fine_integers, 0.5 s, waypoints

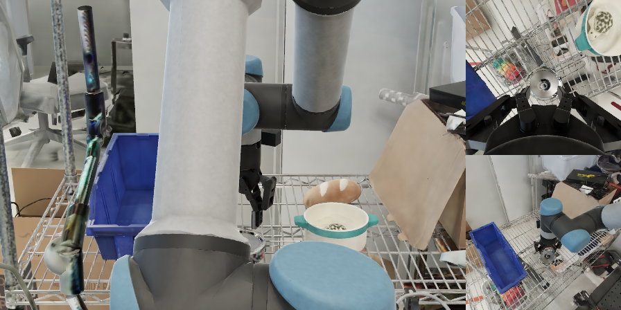R 638 108 78, 0 0 -100, -44 -90 0, 57. Camera -595 68 665, 94 4 -35, 4 -100 0
63786,10787,7807,-30606,7057,19,5731

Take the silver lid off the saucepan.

63610,10780,5052,-30606,7057,19,3993
